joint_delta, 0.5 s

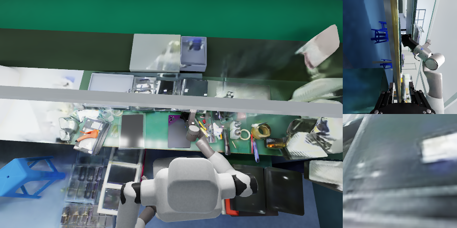R joints 6 10 -35 -95 49 25 -47, 490 -63 13, 76 9 -64, -12 -95 -28, 4. L joints 57 17 25 -89 -82 -10 -57, 118 70 3, 88 -48 0, 0 0 100, 33. Camera 59 50 1258, 33 -1 -95, -8 -100 -2

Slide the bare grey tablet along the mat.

R510489535486567591472499 L500500500500500500500501
